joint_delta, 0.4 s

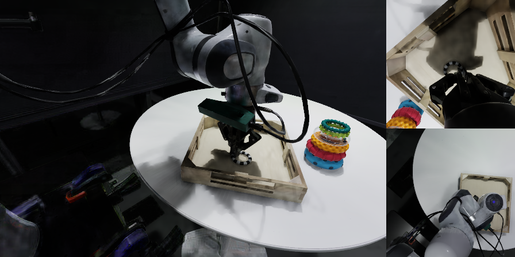R joints -5 28 -5 -126 2 153 -11, 547 -89 18, 0 0 -100, -3 100 0, 11. Camera 169 -328 361, 57 64 -52, 75 -66 0

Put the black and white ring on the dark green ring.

R470481492625497356466489
